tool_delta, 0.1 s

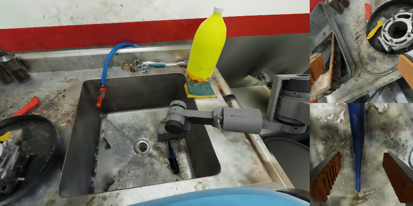R 93 700 317, 1 100 1, -99 1 -16, 40. L -508 128 6, -15 77 62, 82 45 -35, 68. Base. Head -11 52. Camera 781, 2 78 63, 100 -2 0

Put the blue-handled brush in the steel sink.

R495502453513496492499 L500500500 B500500499 E500500
